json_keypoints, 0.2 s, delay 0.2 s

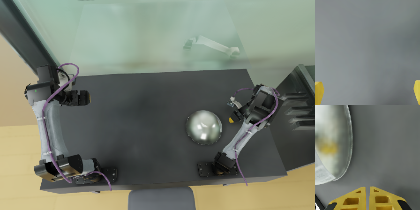R 256 -441 33, -17 56 -81, 42 -70 -57, 0. L 271 353 305, 46 -1 -89, 0 -100 2, 93. Camera -183 10 986, 51 -3 -86, -6 -100 0
{"right": {"points": [277.1, -508.1, 130.1, 252.2, -433.9, 38.7, 260.7, -447.9, 27.2]}, "left": {"points": [215.7, 354.9, 411.2, 271.4, 296.8, 305.8, 271.1, 409.8, 303.9]}}

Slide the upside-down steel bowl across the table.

{"right": {"points": [270.6, -501.9, 129.2, 242.0, -419.6, 46.1, 249.7, -432.6, 33.0]}}
